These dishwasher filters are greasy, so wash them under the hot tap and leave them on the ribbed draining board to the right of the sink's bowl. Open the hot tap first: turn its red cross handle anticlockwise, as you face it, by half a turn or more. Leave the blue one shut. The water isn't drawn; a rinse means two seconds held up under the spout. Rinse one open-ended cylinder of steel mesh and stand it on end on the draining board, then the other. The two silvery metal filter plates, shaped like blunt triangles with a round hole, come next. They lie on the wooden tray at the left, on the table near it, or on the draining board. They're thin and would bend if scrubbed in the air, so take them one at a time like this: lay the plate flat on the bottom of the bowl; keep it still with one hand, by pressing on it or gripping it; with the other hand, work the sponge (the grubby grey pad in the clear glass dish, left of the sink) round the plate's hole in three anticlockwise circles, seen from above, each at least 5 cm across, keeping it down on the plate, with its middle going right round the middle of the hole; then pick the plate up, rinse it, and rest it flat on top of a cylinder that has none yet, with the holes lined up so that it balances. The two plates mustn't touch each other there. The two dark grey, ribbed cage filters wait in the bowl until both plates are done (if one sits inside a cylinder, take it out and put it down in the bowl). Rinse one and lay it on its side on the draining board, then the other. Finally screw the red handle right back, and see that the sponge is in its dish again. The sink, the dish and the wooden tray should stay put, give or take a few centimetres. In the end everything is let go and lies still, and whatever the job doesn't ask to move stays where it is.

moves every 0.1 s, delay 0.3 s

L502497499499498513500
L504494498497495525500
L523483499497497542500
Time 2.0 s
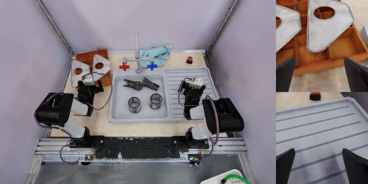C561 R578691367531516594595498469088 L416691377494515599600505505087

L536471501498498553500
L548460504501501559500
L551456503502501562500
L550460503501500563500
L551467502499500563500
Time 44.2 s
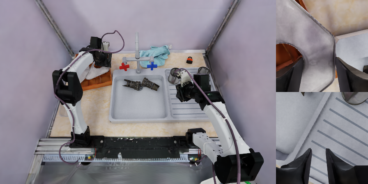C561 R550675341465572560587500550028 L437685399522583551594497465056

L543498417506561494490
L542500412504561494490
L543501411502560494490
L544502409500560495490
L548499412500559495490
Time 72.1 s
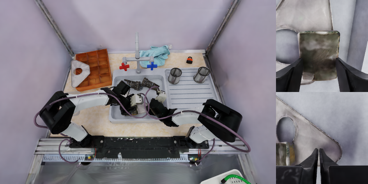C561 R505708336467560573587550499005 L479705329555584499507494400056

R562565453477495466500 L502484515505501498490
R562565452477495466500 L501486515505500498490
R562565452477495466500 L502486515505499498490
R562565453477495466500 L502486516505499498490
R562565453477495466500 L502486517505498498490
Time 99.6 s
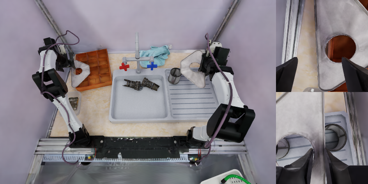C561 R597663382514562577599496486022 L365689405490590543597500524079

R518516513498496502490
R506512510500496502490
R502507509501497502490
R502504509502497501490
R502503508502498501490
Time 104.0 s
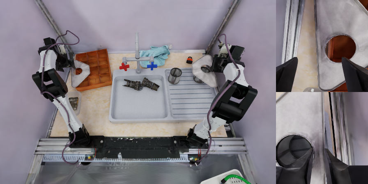C561 R613675388511569571599497487022 L365689405490590543597500524079

hold
hold
hold
R500500500500500500520 L499508504501500500461
R500500500500500500520 L498516508503499501461
R500499500500500500518 L498525507502499501471
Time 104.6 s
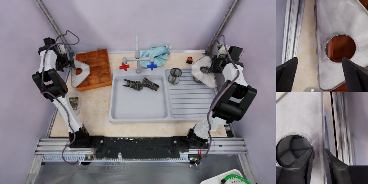C561 R612677387511570571599497487022 L365689405490590543597500524079

L498529505
R499501498 L498522505502499501500
R499501498 L498518505502499501500
R496491493497499502500 L498512504501499500500
R493481489495499503500 L499509504
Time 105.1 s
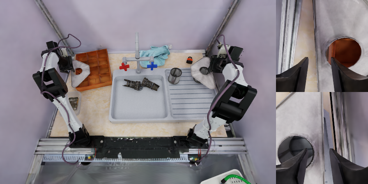C561 R612676388511569571599497487041 L366697404490590542597499524040

R484467484496495502500 L499507503
R477452483500492501500 L499507502
R459460471502486500500 L500507501
R444470460503481500500 L500508501
R431488448502477500500 L500507501
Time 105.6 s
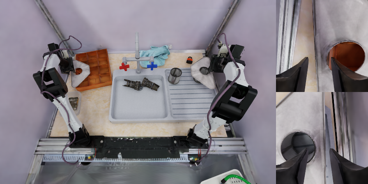C561 R610673386509572568599498489041 L365699405490590543597500524040

R424508439498475502500 L500506500
R423518437496476502500 L500506500
R424520437495476503500 L500506499
R426518438496477502500 L500506499
R427517438496478502500 L500505499
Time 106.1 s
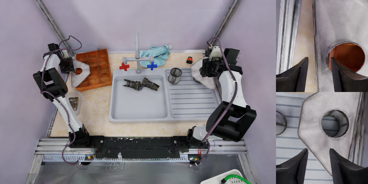C561 R586667369493570571599497513041 L365699405489589543597499525040

R435516443497480502500 L500503499
R443516449496482502500 L500503499
R462514462496488502500 L500503499
R475512473495493501500 L501503499
R489510483495498501500 L501503499
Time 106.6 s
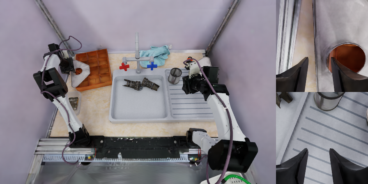C561 R557672348470569565590497544041 L365700405490590543597499525040

R496508489495501501500 L500503499
R500507492496502501500 L500503499
R502506493496503500500 L500503499
R502506493496502500500
R501505493496502500500 L501495500
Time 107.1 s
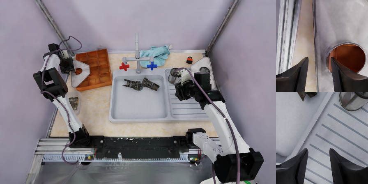C561 R550673343464570562586498551041 L365700405490590543597499525040

R501505494497502501500 L501491501
R501504495 L501492501
R500503497 L501492501
L501492501
L501492501
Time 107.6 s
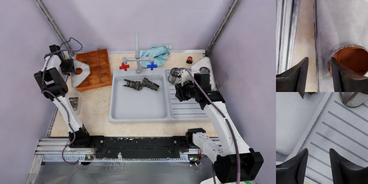C561 R551675342465571561587500550041 L365703405490591541597499525040

L501492501
L501492501
L501493501
L501493501
L501493501
L501493501
L501494501
L500496501
hold
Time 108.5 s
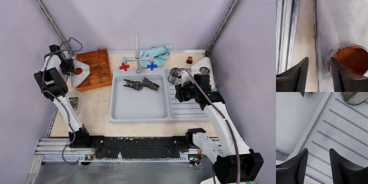C561 R551675341465572561587500549041 L365702405490590542597499525040

hold
hold
hold
L499501500500500501465
L499501500500500501465
L499501500500500501476
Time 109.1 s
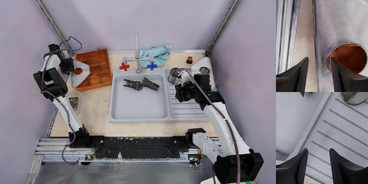C561 R551675341465572561587500549041 L365701405490590542597499525040

L499501500500500501483
L501494495497500500483
L503486490495500499483
L503468492496501499490
L501452497498502500490
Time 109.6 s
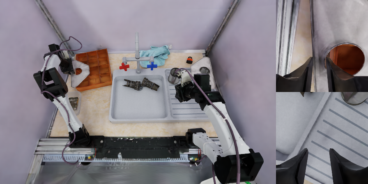C561 R551675341465572561587500549041 L366701405490590542597499525023

L512451498502511502490
L526461495503519502490
L554485479499532501490
L575493471498541500490
L586496466500546500490
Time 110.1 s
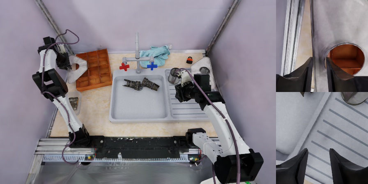C561 R551675341465572561587500549041 L367686405490589544598500520023

L586494469503548500490
L582494471506546499490
L579496470506545498490
L579500467505544498490
L580501464505543497490
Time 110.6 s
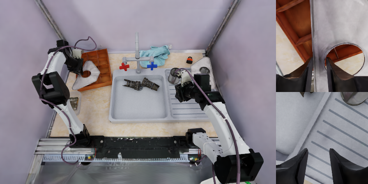C561 R550675342465571561587500549041 L398684388512592537596499471023

L581501462505543497490
L581501461505542496490
L580501462504542496490
L581502462502542496490
L582504464500543496490
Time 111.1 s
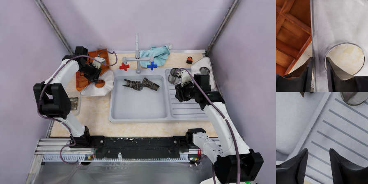C561 R550675342465571561587500549041 L429683371530591528568500426023

L583505463498543497490
L584507466497544498490
L585508471495544499490
L582514482496541499490
L577522488496537500490
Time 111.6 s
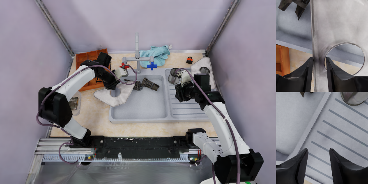C561 R550675342465571561587500549041 L460682356543590512520503402023

L552535492496525499490
L533543497497515499490
L513548499497507499490
L505551501497503499490
L502551500496502499490
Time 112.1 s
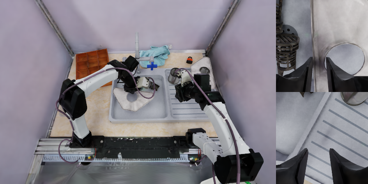C561 R550675342465571561587500549041 L487687351544590493478503403023

L501549500496501499490
L502541500496501499490
L502535499496501499490
L501529498496501499490
L499527496495501500490
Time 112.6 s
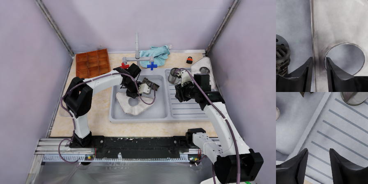C561 R550675342465571561587500549041 L487701350543590492477502403023

L498523496495501500490
L498520496494501500490
L498518496494501500490
L498517495494501500490
L499517495494502500490
